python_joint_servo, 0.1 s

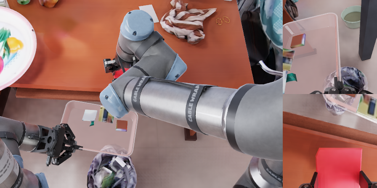R joints -47 -106 -121 -33 85 210, 495 -58 53, 19 5 -98, -21 98 1, 66. L joints -66 -110 -164 -14 50 135, 257 85 -41, 4 -69 -73, -96 17 -22, 3. Camera -8 3 869, 45 -13 -88, -5 -99 12
right.servo_j([-0.817, -1.856, -2.108, -0.576, 1.475, 3.667])
right.gripper.move(0.066)
left.servo_j([-1.152, -1.927, -2.870, -0.236, 0.876, 2.364])
left.gripper.move(0.003)

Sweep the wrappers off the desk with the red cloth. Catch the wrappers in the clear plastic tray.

right.servo_j([-1.033, -1.820, -2.126, -0.655, 1.529, 3.554])
right.gripper.move(0.026)
left.servo_j([-1.193, -2.477, -2.766, 0.137, 0.982, 2.518])
left.gripper.move(0.000)
